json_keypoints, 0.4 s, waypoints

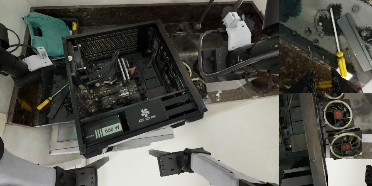R 277 -274 299, 44 2 -90, 1 -100 -2, 94. L 384 316 126, 10 0 -99, -86 -50 -9, 22. Camera 95 -13 613, 36 -12 -93, -14 -99 7
{"right": {"points": [224.3, -277.1, 407.2, 276.5, -217.3, 300.7, 277.3, -331.3, 298.1]}, "left": {"points": [371.2, 316.4, 245.3, 365.7, 306.0, 124.1, 401.4, 326.8, 127.8]}}

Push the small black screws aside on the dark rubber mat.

{"left": {"points": [416.5, 319.7, 196.3, 397.0, 330.0, 76.6, 437.9, 334.6, 77.4]}}
